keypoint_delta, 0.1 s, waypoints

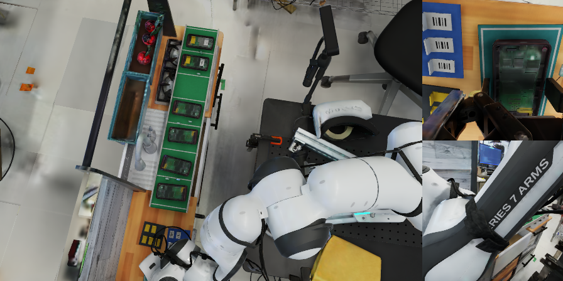R -173 1272 -157, -17 98 1, -5 0 -100, 67. Camera 1291, 0 97 25, 100 0 0

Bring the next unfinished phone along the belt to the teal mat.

R502499500501500521498500481
